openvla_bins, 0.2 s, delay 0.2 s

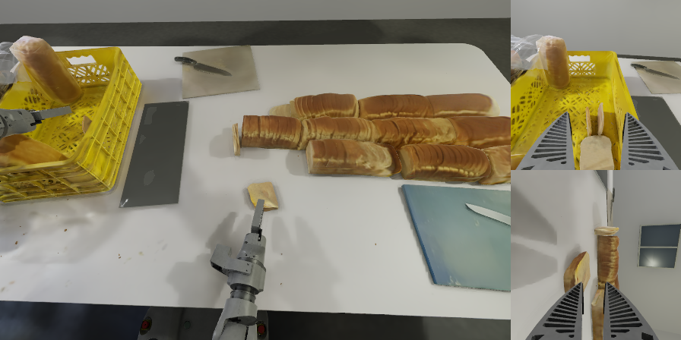R 15 117 692, 18 -68 71, 2 -72 -69, 36. L -621 -177 682, -6 -39 92, 100 -10 2, 93. Camera 721, -3 -51 -86

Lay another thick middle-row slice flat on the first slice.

122 113 135 127 106 148 67 128 128 128 128 128 128 201
